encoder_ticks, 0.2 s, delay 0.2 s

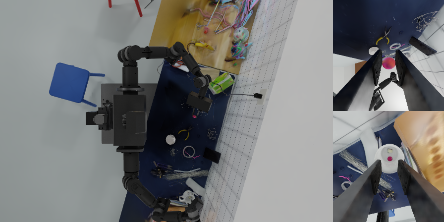R joints 159 -43 53 78 64 -121 -124, 379 -597 164, 2 0 -100, -64 -77 -1, 26. L joints -143 -83 151 -78 -85 66 -110, 413 12 152, -16 -75 -64, 87 -41 26, 21. Camera 176 91 1990, 2 -3 -100, 100 -1 2
3862,1555,2656,2932,2778,669,639,26,424,1107,3762,1159,1077,2795,793,21

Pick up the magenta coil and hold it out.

3862,1555,2656,2932,2778,669,639,25,400,1031,3822,1198,1047,2718,760,15
